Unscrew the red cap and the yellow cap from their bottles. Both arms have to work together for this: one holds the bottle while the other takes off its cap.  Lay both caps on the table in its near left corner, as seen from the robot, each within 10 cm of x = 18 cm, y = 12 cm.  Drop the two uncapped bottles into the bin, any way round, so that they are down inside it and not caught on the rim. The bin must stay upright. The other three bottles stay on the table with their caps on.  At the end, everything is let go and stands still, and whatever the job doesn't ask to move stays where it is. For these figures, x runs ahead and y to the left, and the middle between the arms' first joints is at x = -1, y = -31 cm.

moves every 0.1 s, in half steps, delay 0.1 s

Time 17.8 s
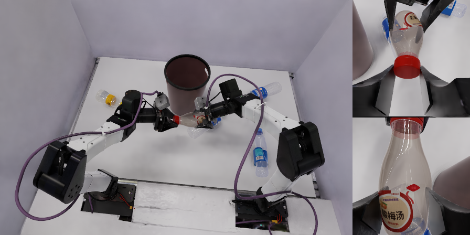C559 R522689358412547493482480596057 L506681356595524519523488403039

L500496496354466472490
L500496496358468471490
L500494498364470473490
L498492496387476476490
L496492496407480480490
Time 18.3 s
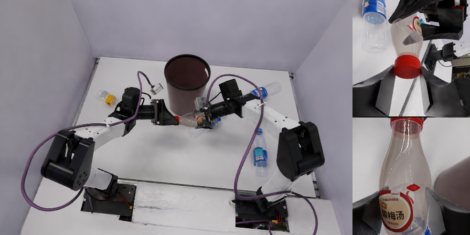C559 R523690358412547493482480596057 L506682356595525519531416457039

L491490495424484482490
L487492493434486485490
L483494492444488486490
L479498492453490489490
L479498492463492490490
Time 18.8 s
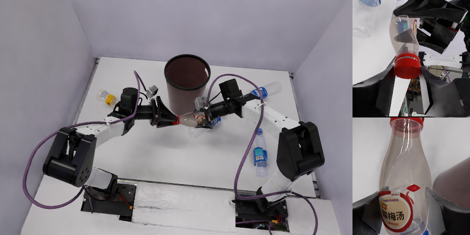C559 R522689358411546493481479596056 L505681355595525519526404497039

L477498492471494493490
L477498490475496495490
L479500490481496496490
L484502486486500498490
L490506481490502499490
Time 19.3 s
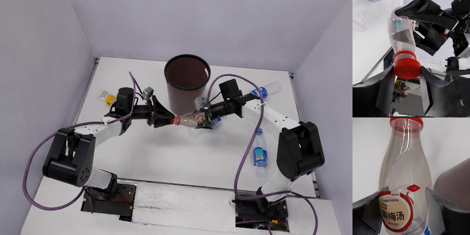C559 R522689357412546492481480596056 L502679356595524520521403515039

L492510481490502499490
L492512483490502501490
L492512483490502501490
L494510485492502501490
L495508489
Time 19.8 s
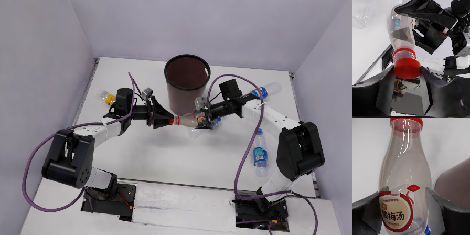C559 R522689357412546492481481596056 L501679355595524520521404517039

L497506492
L500504498
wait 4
R498484504502502502490 L486502502502498502490
R499470506500504504490 L470502501500498504490
R497442508501508508490 L444512502499490512490
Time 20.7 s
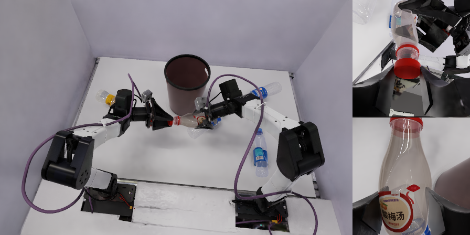C559 R522689357412546492481481596056 L501680354595525518521404520039

R495416511501510512490 L426518500498486520490
R495392513504514516490 L417526497495484529490
R494380517504514520490 L417532495494482535490
R494382519502514520490 L415534497492484541490
R492384521500514522490 L413534497493484547490
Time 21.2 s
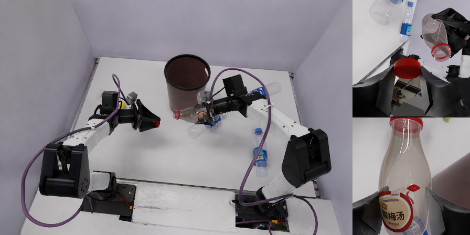C559 R522679358410543497487479597056 L487683354590534527528407525039

R491386525498514522490 L409532496492486551490
R491386529499514524490 L406532490490488553490
R492386539499514524490 L406532484488492554490
R493386547501516524490 L404530482488494554490
R492394557501516524490 L403528480486496554490
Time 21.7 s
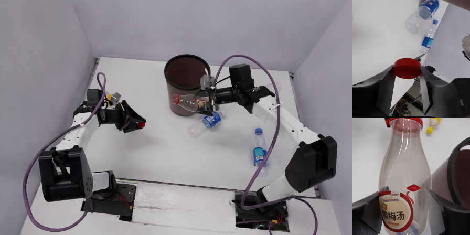C559 R520662362406534505498479598056 L468689355573559535549420534039

R491402565499516524490 L401528479484498554490
R488416576497516525490 L399530479480502553490
R487434586494514523490 L399530477477502551490
R486452592492514523490 L397532477477504549490
R484460596492514523490 L399532475477506549490
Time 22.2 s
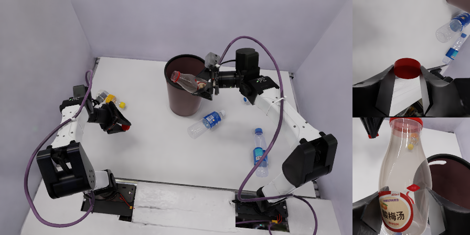C559 R518647372404523514509479597056 L453692353554577533566437540039

R485466598494512523490 L399532477475508547490
R483470600497512525490 L399534479475508547490
R485478602497512525490 L399540481475510545490
R485486602497512525490 L399542481475508543490
R488490596498510522490 L402546483475510543490
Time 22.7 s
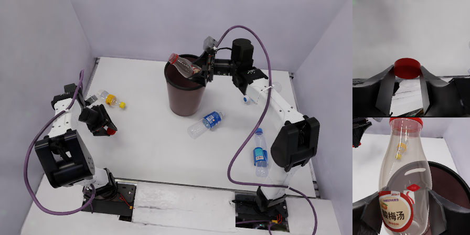C559 R514646390403513520518487597056 L434699350532592521581462545039

R490490590500510522490 L402548485475508543490
R496486573502510518490 L406552488476508541490
R498482559504508516490 L407554494480508540490
R503478542505508511490 L426540500487506532490
R505476532507506509490 L438540501491506529490
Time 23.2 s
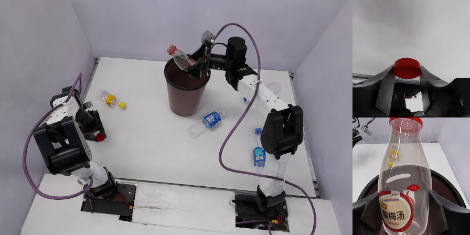C559 R511649401403506522522493597056 L422708346516598507587483546039

R509480525507506507490 L448542500491506525490
R509484525507506505490 L455548495490504521490
R509486525505506506490 L465540492490502515490
R509490523504506504490 L471536491491502513490
R508492521502506504490 L475530495493502513490
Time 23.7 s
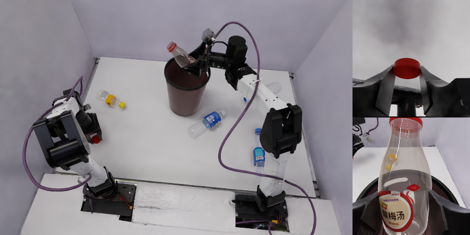C559 R511647403403503523523492597056 L414716347505600503590494544039

R507494513 L479532494493502511490
R503496508 L483532492491500509490
R500498504 L483528494493500509490
L485526494493500507490
L487526491493500507490
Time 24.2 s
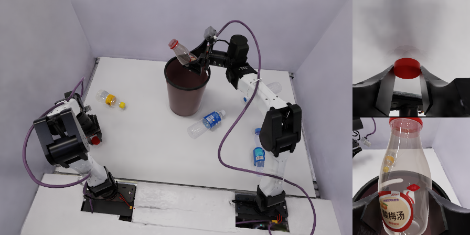C559 R512646405403501524524491597056 L413720347503600503590496544039

L489526491493500507490
L489520491493500507490
L489514493495500507490
L489510493494500505527
L489510493494500505527
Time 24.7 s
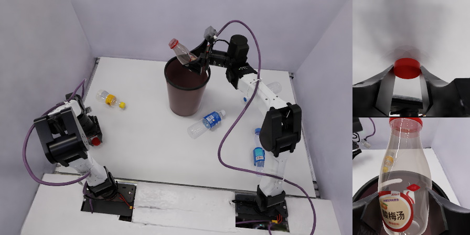C559 R512646405403501525525491596056 L413722347502600503590497544039

L491508491492500505526
L491508489492500505500
L491508491492500505500
L493504493494500503500
L497502494
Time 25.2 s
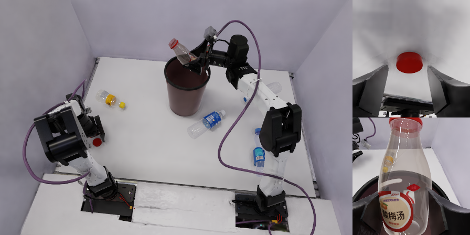C559 R512646405403501525525491596056 L412723346500600501590499544064

hold
hold
hold
hold
R498502498500500498531 L500484502
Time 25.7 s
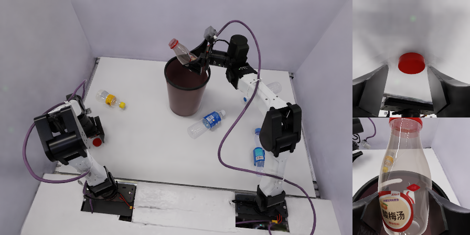C559 R512646405403501525525491596056 L411723346499600500590501544064

R500502498500500498531 L500470504
R500502498500500498529 L501444512500498498500
L498420522502496500500
L500408540504490498500
L507406547502486498500
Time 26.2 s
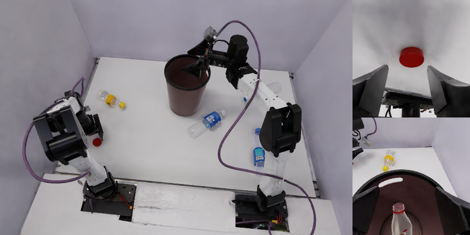C559 R512646405403502525525492597086 L410718348500600499590501544064

R489490491496506500500 L516414555497480494521
R480486480488510501500 L522426558493476493521
R465482460478520500500 L529442561489474489515
R451474435470526501500 L533450561487470489500
R442470412466530504500 L535452565489468491500
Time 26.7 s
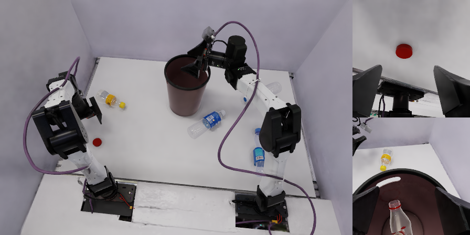C559 R510648405405505531531496595086 L409705360500600499585501553085

R444466408468534505500 L536454569489466491500
R454476414469540507469 L536462573489464493500
R463492424467544508469 L534470575489462493500
R466504427465546508477 L536478574491460495500
R468508427465546510500 L538482574492460497500
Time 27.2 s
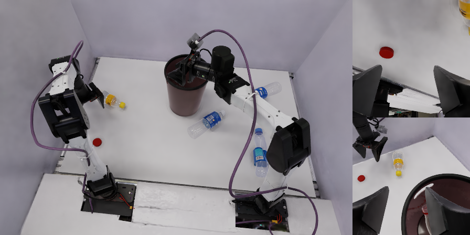C559 R499643390411510544545510589057 L411699374501600496575502566085

R468512429465548514500 L541484576496460498500
R470516431466550516500 L539486578498460500500
R475528438466552518500 L539492576500458500500
R480538444464552520500 L537498576500458502500
R491552455464554522500 L534510571502458502500
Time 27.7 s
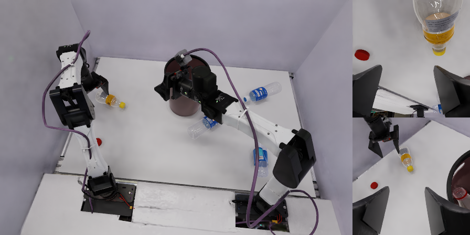C559 R488649374425519563566529570055 L415699392501600497558502581085

R496558462467554526500 L531520567502458502500
R502560468471552529500 L527526543500466500500
R503550474477548531500 L521522530500476500500
R502528484485540530500 L518514516502484500500
R501516488491534529500 L516504514504490502500
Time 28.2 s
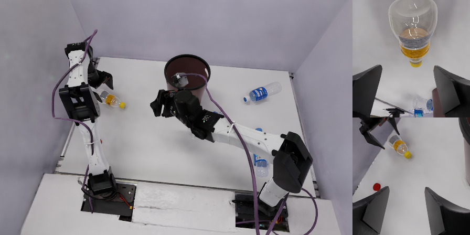C559 R486665366442530576579544543055 L418704401501600497543502590085

R499514490493528529500 L515502510502494502500
R497524488493524525500 L513496511
R497526488492520521500 L513494511
R495524490494516519500 L511492511
R495520492496512515500 L513494511
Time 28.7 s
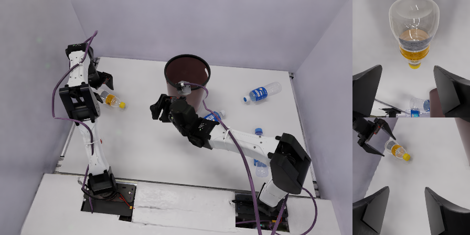C559 R486668364451528582579554529055 L418705401501600496540503592085

R497522490497510512500 L509494509
R495522489497510512500 L507494507
R495524487497510512500 L503492506
R495526487495510513500 L498494502
R495524489497508510500 L498494502
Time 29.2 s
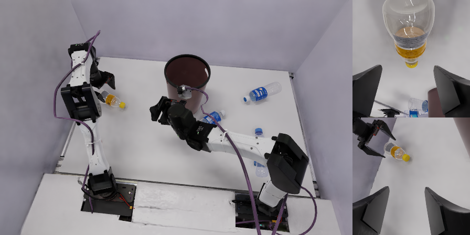C559 R486670364454528584579557524055 L420705402501600497540503592085

R497518492497506510500 L496494500
R497514492499504508500 L498494500
R497510492499504508500 L498494500
R497512492501502506500 L498494500
R497512492 L498494500
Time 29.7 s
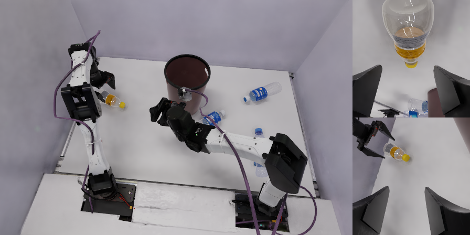C559 R486671363456528585578559521055 L420705402500600497539503592085

R497512492 L498494500
R498504496 L498494500
L498494500
L498494500
L498494500
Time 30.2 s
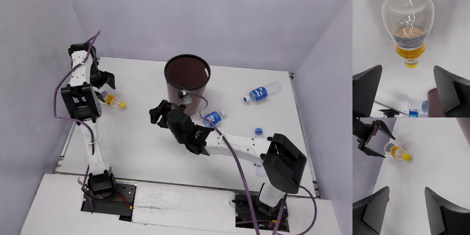C559 R485673363456527586577561520055 L420705402500600497539503592085

L498494500
L498494500
L498496498
L500496498
hold
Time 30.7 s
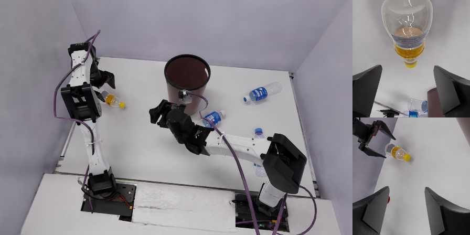C559 R485673363456526586576561520055 L420704402500600498539502592085

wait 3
L500512500500498498500
L500524500498498496500
L500548500497498494500
L500568500495498492500
L500566500495498492500
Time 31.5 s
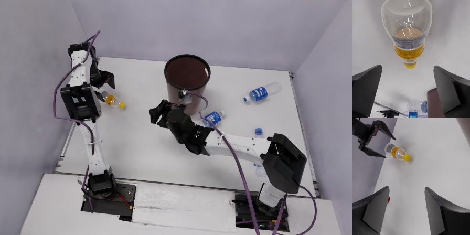C559 R485673363456526586576561520055 L420706402500600497539502592085

L501560506497498492500
L503558508499498492500
L504566504497498492500
L506562499495498492500
L506556499495498494500
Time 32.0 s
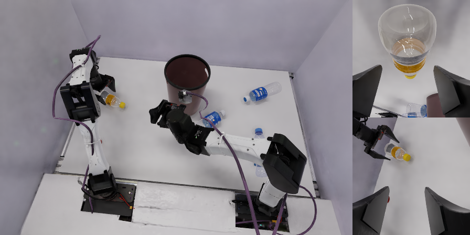C559 R485673363456527586576561520055 L419712402502600498538502592085

L504552502495498494500
L506554497495500494500
L506556495493500495500
L505560493493500495500
L505556493493500495500
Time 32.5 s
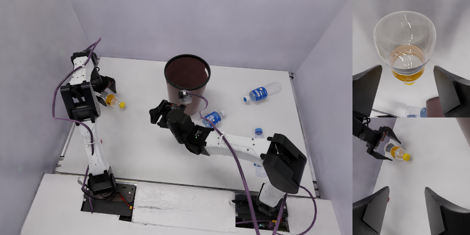C559 R485673362456527586577561520055 L419715403502600499538501592085

L505554493493500495500
L505548493493498495491
L505544493493498495491
L507542491491498493493
L507540489491500493500
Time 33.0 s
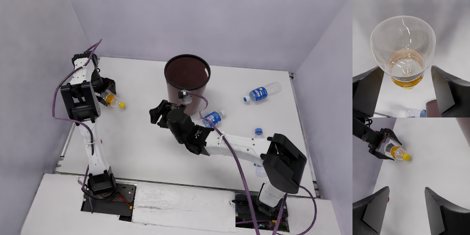C559 R485673362456527586577561520055 L419717404501600499538500592077

L507540489491500493500
L507540489491500495500
L505536491491500495460
L503524494494500497460
L502508500498500498460
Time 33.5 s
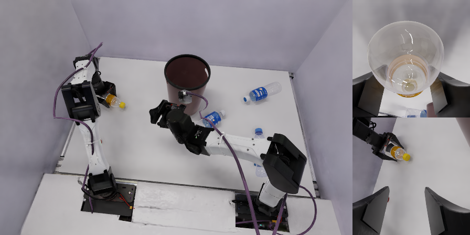C559 R485673362456527586577561520055 L420721402504600496538502593061

L500504500500500500460
L500502500500500500460
L500504500500500500460
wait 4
L500488502
L500474502
L502446502
L506420501502502500490
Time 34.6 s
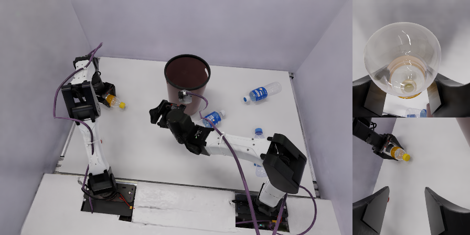C559 R485673362456527586577561520055 L420722403504600496538502593056

L513398495504506500490
L520384484506508499490
L533380472508512497490
L543368469512516497490
L555356474517520494490
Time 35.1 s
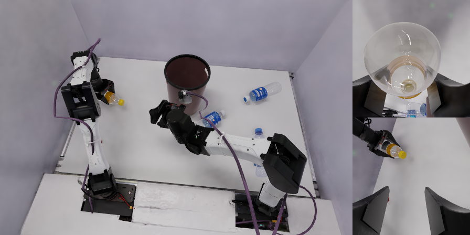C559 R485673362456527586577561520055 L420714402506600496538502592056

L565358471519524490490
L581376467514528482490
L587394466512532477490
L595410463507534471490
L599416463509536469490
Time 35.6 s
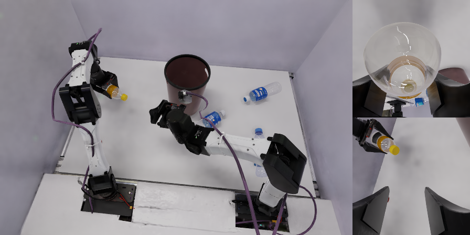C559 R485673362456527586577561520055 L430699400513599502548492587056

L603418463510536467490
L606420460512536466490
L608424454512536466490
L607430452512534466490
L606432454514534466490
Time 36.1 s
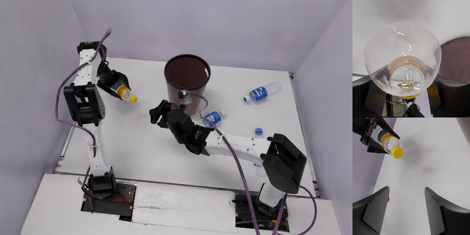C559 R485673362456527586577561520055 L444695396529596498560483578056

L604434458516532466490
L601434463518532466490
L595436467521530468490
L578438475521524472490
L566440477519520474490
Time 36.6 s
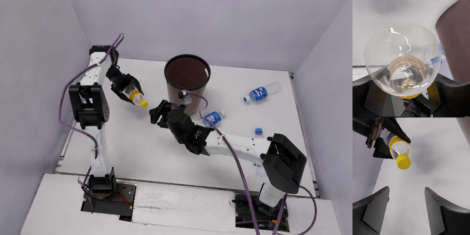C559 R485673362456527586577561520055 L462693388546588491569471567056

L558442480519516476490
L550444480518516478490
L548444481518514482490
L542444483518514484490
L536444484517510486490
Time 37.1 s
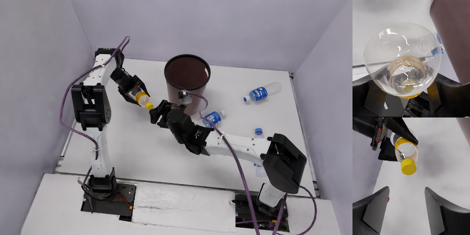C559 R485673362456527586577561520055 L469692386553584490570463561056

L535444486517510486490
L535446486515510486490
L534446484515510486490
L534446482515510486490
L530448483515510486490
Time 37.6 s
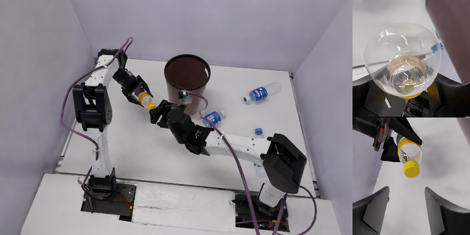C559 R485673362456527586577561520055 L472692385556582490570459558056

L527446485515508488490
L523446489515508490490
L519446490513506491490
L519446490513506493490
L519448490513506493490
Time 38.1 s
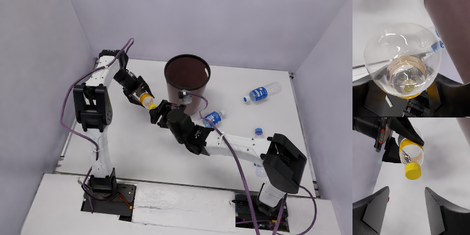C559 R485673362456527586577561520055 L473692384558581489570458557056

L517450490511506493490
L511462493510504495490
L506480497
L500496500
L496502502
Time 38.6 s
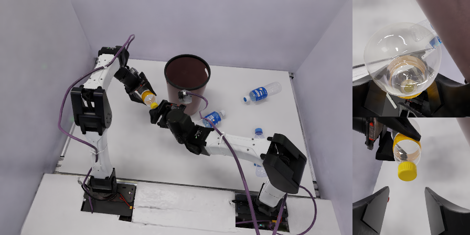C559 R485673362456527586577561520055 L476685383560579493570451551056

L496502502
L496502502
L496504502
L496508502
L498508502
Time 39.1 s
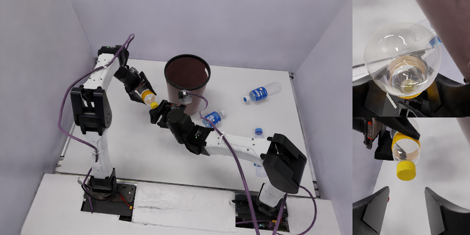C559 R485673362456527586577561520055 L476684383560579493570451551056

L498508502
L498508502
L498508502
R497500508502500502500 L498506502
R496500519504500504500 L498508502
R489500529507500505500 L498506502
R484504540509500505500 L498506502
R480512540508500503500 L498504500
R483514544
R486504538504502502492
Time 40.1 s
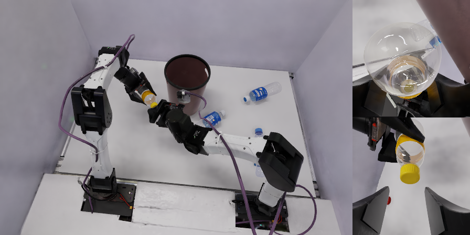C559 R484674364454525585575562522055 L476685383560579493570451552056

R487488530504502504493
R489480525507500505494
R490484523506500503500
R492490521
R494492521
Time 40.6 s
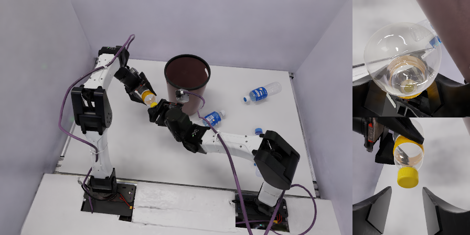C559 R483675366454524585575562523048 L476685383560579493570451552056

R496492521504502502492
R496496515502502502492
R497496506500500502494
hold
hold
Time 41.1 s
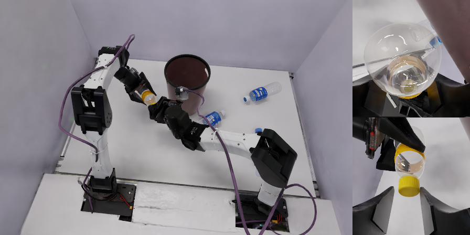C559 R482674368454522586575562523040 L476685383560580493570451552056

hold
R502500498500502500460
R502500498500502500460
R498496498500500502471
R498496498500500502471
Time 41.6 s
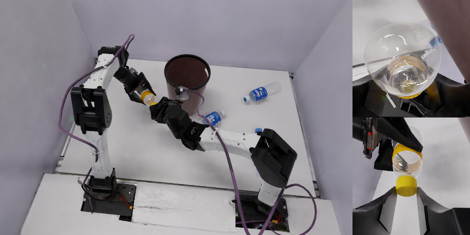C559 R482674369455523586575562523030 L476685383560580493570452552056

R498496498500500502471
R498496498510494483490
R500496498522490461490
R500496500539482431490
R502496502552478406490
R502496502562474387490
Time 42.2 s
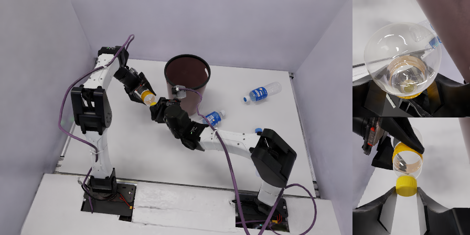C559 R482675369454523586583546532030 L476685383560579493570452553056

R502496502567472376490
R504496502570472370490
R506496501572470367490
R506494501570472372490
R506494503567472376490
